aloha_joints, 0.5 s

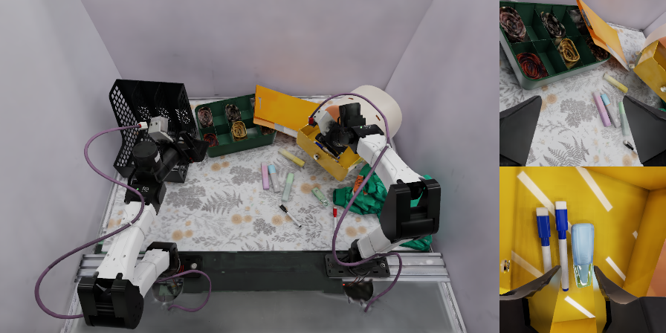R joints 8 89 70 -34 -8 -44, 389 -253 147, 56 21 -80, 71 -62 34, 34. L joints -4 51 39 0 20 -27, 320 211 258, 90 -39 -18, -26 -83 49, 90. Camera -185 24 955, 52 2 -86, 0 -100 -2
[-0.072, 0.899, 0.687, 0.009, 0.345, -0.464, 1.00, 0.136, 1.559, 1.216, -0.600, -0.137, -0.762, 0.38]

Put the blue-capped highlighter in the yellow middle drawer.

[-0.072, 0.899, 0.687, 0.009, 0.345, -0.464, 1.00, 0.407, 1.490, 1.429, -0.800, 0.024, -0.255, 0.38]
